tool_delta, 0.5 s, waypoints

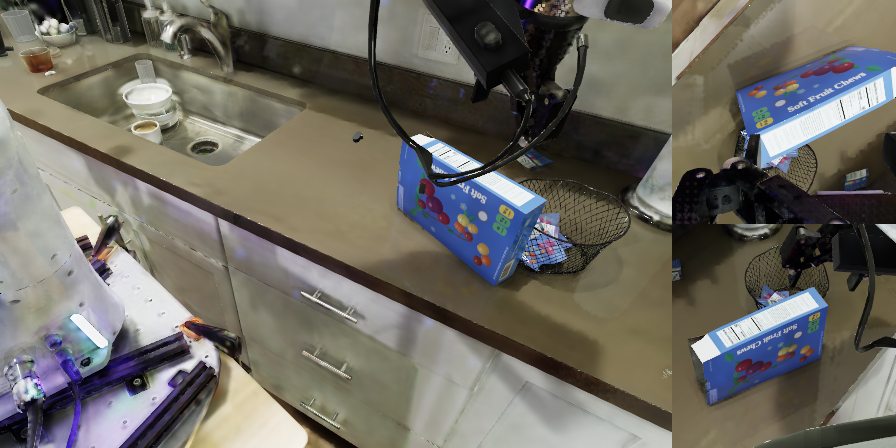R 205 244 452, 6 96 29, -30 -25 92, 88. Camera 540, 2 67 74, 100 -3 0

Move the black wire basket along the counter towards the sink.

R363395580495501531500
